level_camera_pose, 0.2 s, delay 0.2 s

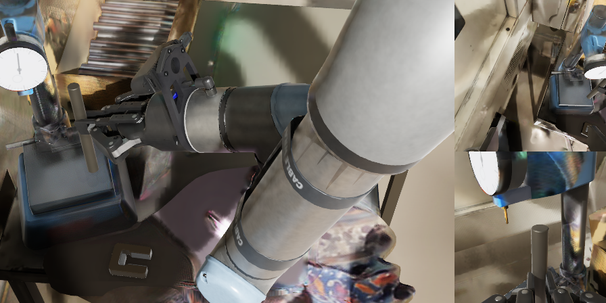R -181 682 589, -88 37 30, 37 11 92, 14. L -338 439 423, -12 88 46, 96 -2 29, 88. Camera 867, 0 78 62, 100 0 0
R455670397412537530537511592014 L415610356488588546596498529088

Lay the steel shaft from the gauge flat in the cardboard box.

R468661419434566535571540559000
